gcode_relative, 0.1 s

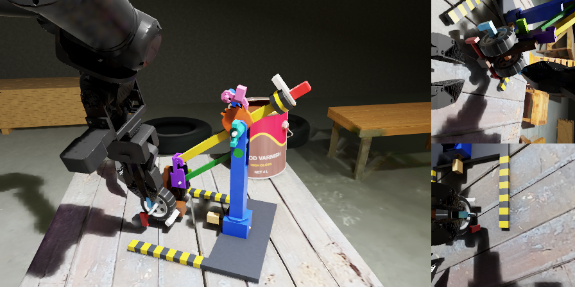R 387 -29 100, 15 19 -97, -88 47 -4, 10. L 349 118 51, 23 -86 -46, -97 -25 -1, 23. Camera 424 -588 467, 16 90 -41, 99 -17 0

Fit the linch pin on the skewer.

T1 G91 G1 X-0.1 Y-0.7 Z-1.1 A0.0 B0.0 C0.0 S0.0
T2 G91 G1 X0.0 Y0.0 Z0.0 A0.0 B0.0 C0.0 S23.0
